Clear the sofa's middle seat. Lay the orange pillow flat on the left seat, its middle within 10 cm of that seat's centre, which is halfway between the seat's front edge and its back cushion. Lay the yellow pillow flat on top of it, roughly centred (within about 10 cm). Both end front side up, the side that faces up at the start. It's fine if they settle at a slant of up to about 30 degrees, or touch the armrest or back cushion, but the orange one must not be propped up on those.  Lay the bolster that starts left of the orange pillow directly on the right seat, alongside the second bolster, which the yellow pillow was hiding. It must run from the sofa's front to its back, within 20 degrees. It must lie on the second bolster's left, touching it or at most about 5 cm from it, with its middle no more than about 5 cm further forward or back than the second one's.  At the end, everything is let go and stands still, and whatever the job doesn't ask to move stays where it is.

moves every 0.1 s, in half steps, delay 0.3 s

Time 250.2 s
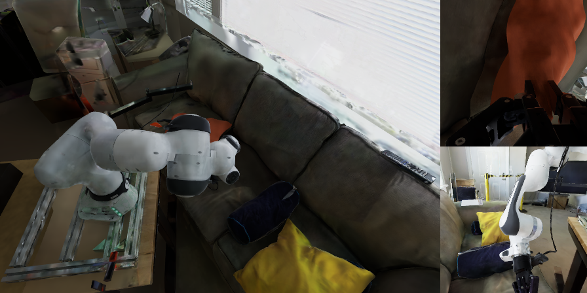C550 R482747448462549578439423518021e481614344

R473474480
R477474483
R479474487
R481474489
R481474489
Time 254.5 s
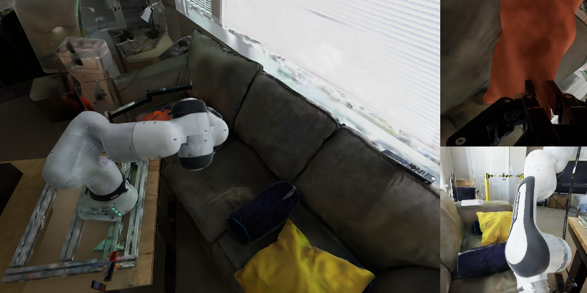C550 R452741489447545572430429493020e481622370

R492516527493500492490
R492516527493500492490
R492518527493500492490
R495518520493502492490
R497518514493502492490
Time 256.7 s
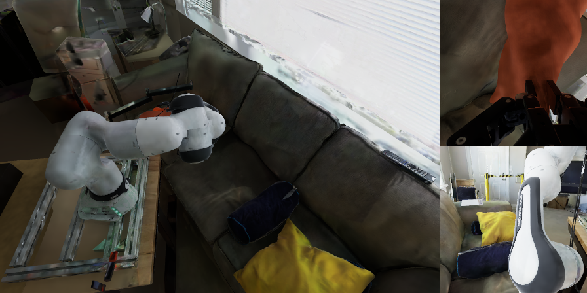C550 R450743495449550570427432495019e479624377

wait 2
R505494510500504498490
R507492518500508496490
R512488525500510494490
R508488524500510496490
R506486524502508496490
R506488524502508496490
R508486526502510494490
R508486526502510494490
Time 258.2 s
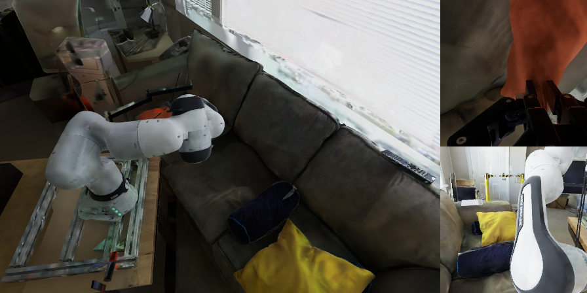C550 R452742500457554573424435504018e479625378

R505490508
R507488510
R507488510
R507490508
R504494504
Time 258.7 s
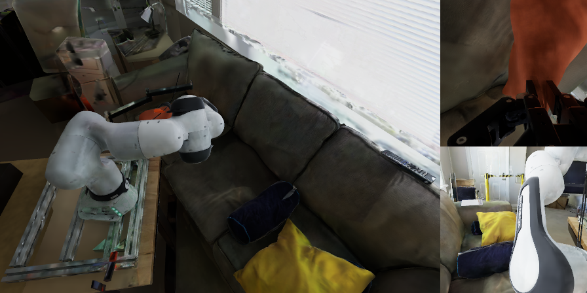C550 R452742500459554574424436504018e479626378

R502496502
hold
hold
hold
R486482503498498494490
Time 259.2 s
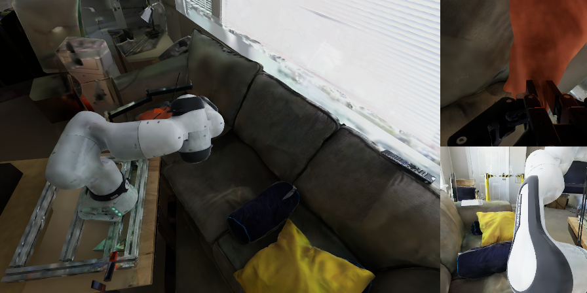C550 R453741501460554574423437504018e479625378

R476464506495498486490
R471450512493494478490
R467440516492490474490
R489452523495484478490
R512464527495480484490
R534480530495478490490
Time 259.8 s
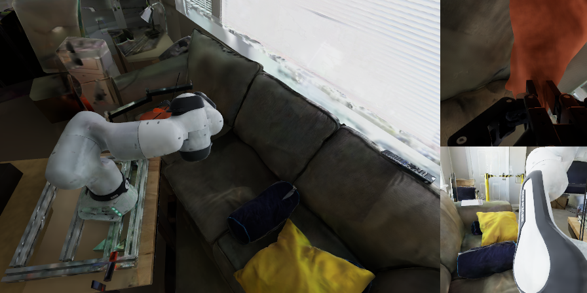C550 R451736504464558573418443505018e478623380

R550490531496478494490
R560500528496480498490
R564508524498480502490
R557526506501486510490
R548542491501494516490
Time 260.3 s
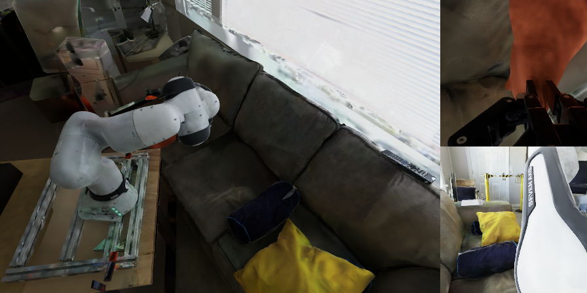C550 R455732511461560570415448497017e475615389

R526550470501504518490
R508552461503512520490
R487540457501518516490
R475522460503522512490
R470510464502520506490
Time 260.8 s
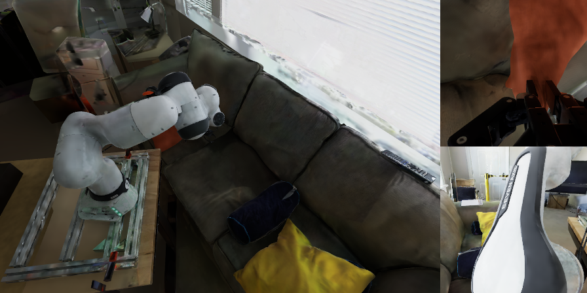C550 R464737511457557570418443496017e474616391

R472504472500514504490
R474502474500510502490
R476500475500508502490
R474498476500508500490
R474500474500510500490
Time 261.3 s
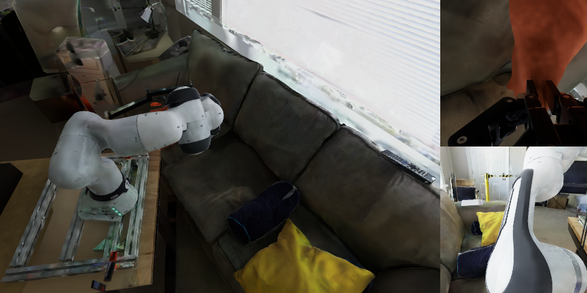C550 R461740507463554576421439505017e478624383

R474500474500510500490
R478500473500510500490e509544449
R484500477502506502490e506532462
R489500483
R493498486
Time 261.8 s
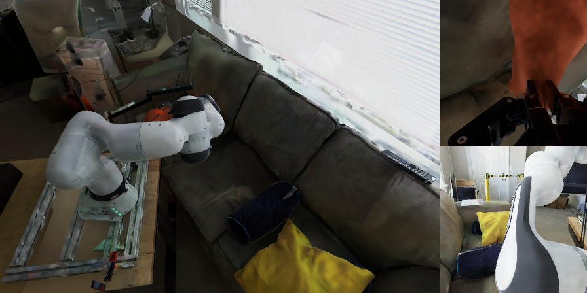C550 R458740505469555577421439511017e479628378

R493496488
R493496490
R493496490
R493496490
R495496492
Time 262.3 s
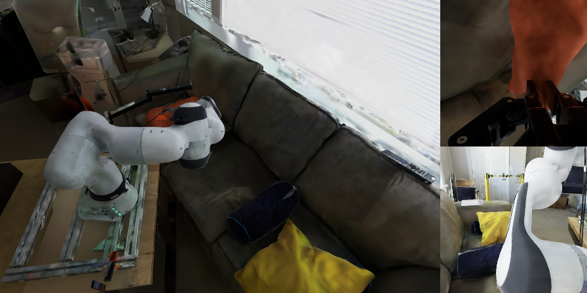C550 R457740504470554578422439512017e479631375

R498498494
hold
hold
hold
R500498504
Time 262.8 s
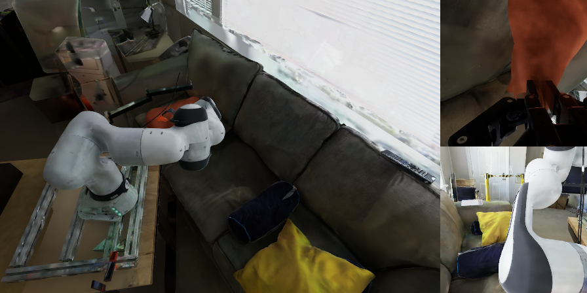C550 R457740502469554578422439512017e480632374

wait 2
R500500502500500498540
R500500502500500498540
R500502500500500498540
R502506498498500498540
R502508496498500498540
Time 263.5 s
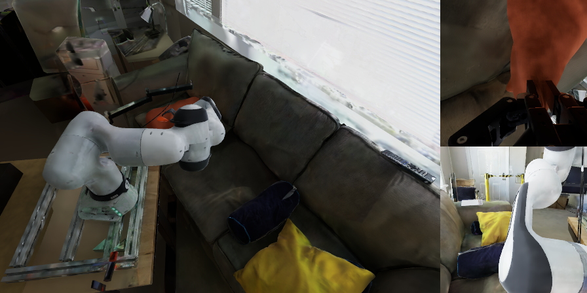C550 R456739503469554579422438512025e480632374

R502508496498500500540
R500506496500500500537
R500506498500500500529
R502506498500500500520
R502504498500498500512
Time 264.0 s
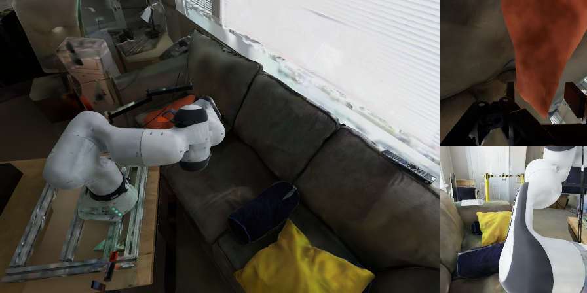C550 R457739503470554578422439512068e480632374

hold
hold
hold
hold
R500498504
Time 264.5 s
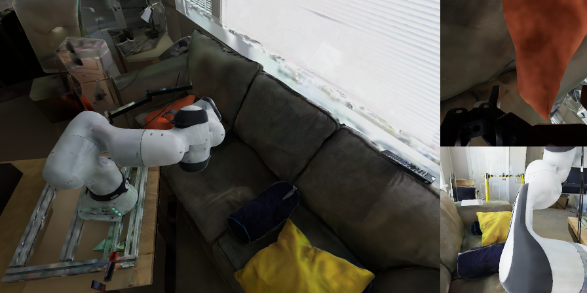C550 R457740502470554578422439512088e480632373

hold
hold
hold
hold
hold
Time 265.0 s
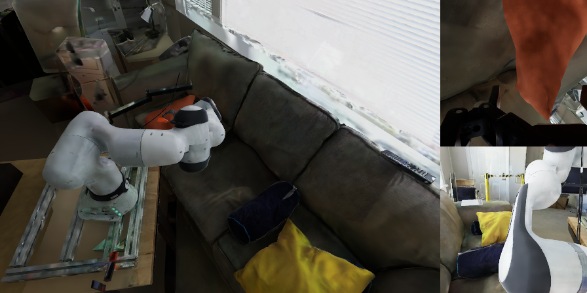C550 R457740502469553579422439511088e480632373

hold
hold
hold
hold
hold
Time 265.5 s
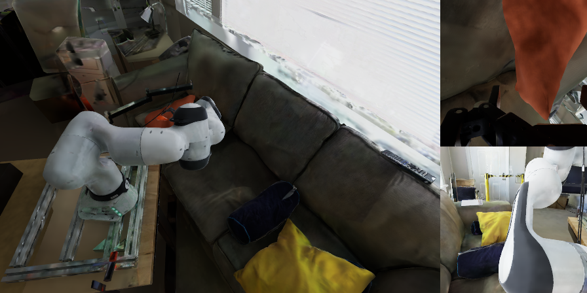C550 R457740503469554578422439511088e480631374

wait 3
R514470463500502500493
R527442428500502500493
R536430405500502500494
R539422393
R531422394
R515442417
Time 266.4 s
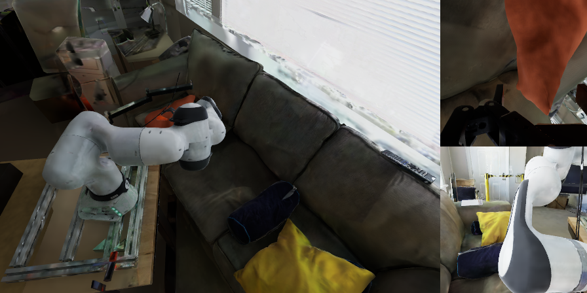C550 R460737498470555578421439512080e480627370

R509450419
R509454421
R516452415
R515456429
R521456422
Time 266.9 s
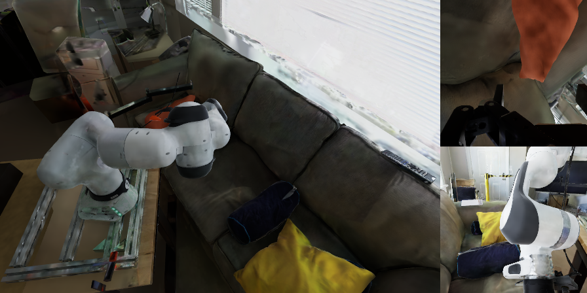C550 R467728483471554579422439513080e482614357

R521458420
R524460412
R517466429
R519466425
R521466422
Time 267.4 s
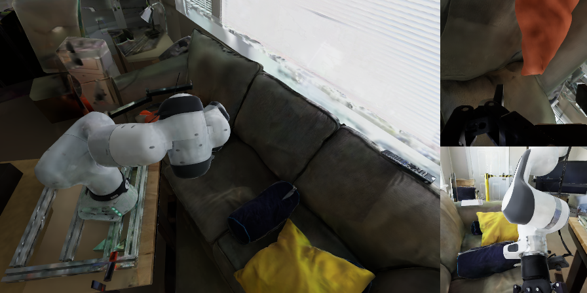C550 R473723470471554579422438514080e479602350

R525466416
R520470431
R521470428
R521468426
R527468420
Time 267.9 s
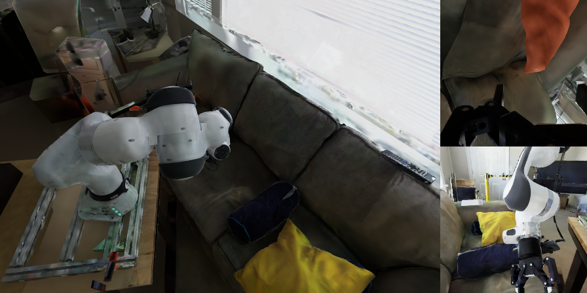C550 R480719456471554579423438514080e476592344

R520472435
R522470432498498498500
R522470430494500498500
R527468422492500499500
R518472437492500499500
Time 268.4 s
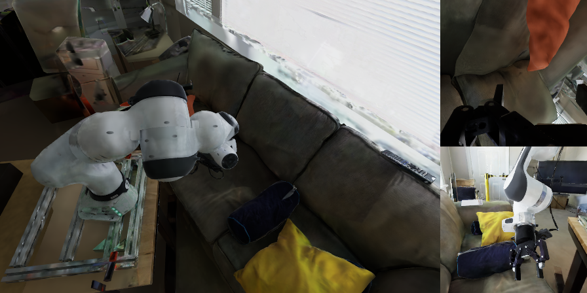C550 R487716443471555579423438514080e471584339

R522470434488502499500
R524470430482504501500
R527468424478506501500
R518472439482504501500
R520470437478506499500
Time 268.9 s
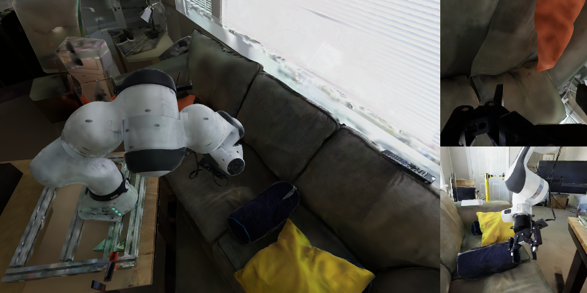C550 R493713431473560576424439522080e465575338

R522470432472510502500
R518476439472508502500
R522474434466510502500
R524472432460514503500
R526472432456516505500
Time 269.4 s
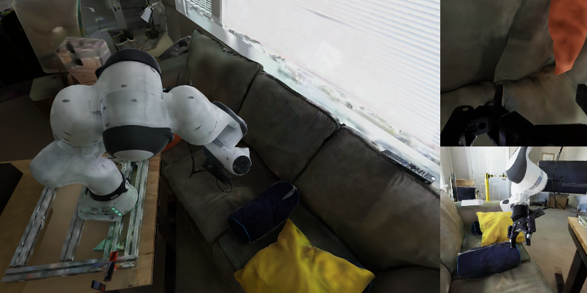C550 R501708418478570568428441537080e459566342

R526472432452518505500
R524472436450518505500
R522474438450518505500
R520478441452520505500
R522482440454520505500
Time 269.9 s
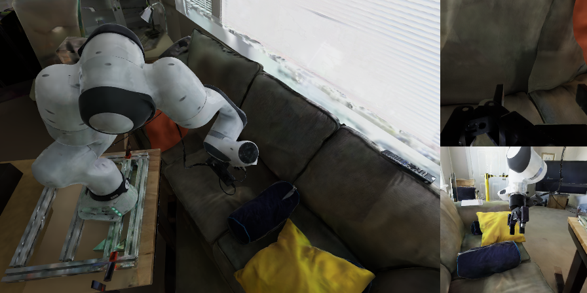C550 R509703405482585550437451560080e451557351

R522488438454520503500
R524494436454520503500
R524500438454520503500
R524506438456520503500
R524514438456520501500
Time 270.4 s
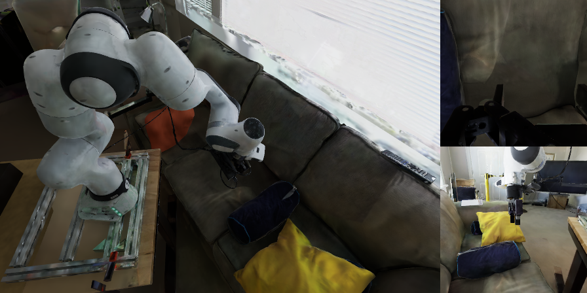C550 R515698392485596523449473581080e444552359

R524520436456520499500
R522528434456520499500
R520536433456520497500
R518548433456520497500
R518560431456518495500
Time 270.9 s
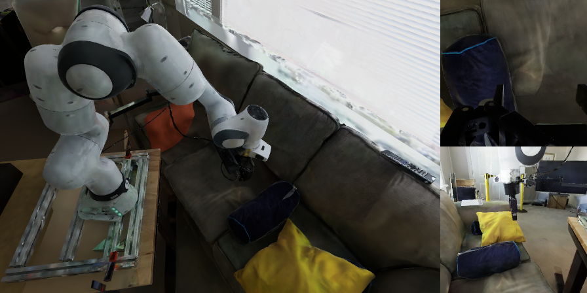C550 R520696377488599495463500593080e443552363

R515572429457516493500
R513582427457516493500
R509572451470508496500
R507576453470508494500
R507580449467508492500
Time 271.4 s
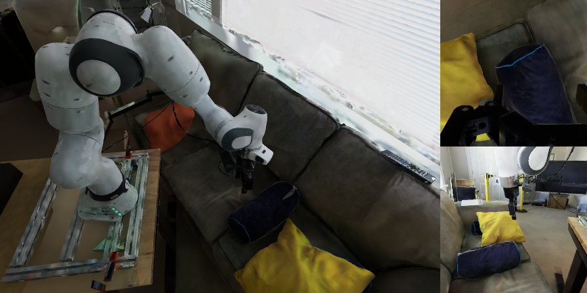C550 R523700362492594468480530593080e447554367

R505572458474504494500
R503580452472504494500
R502586446471504492500
R503582452474502494500
R499592448473498492500
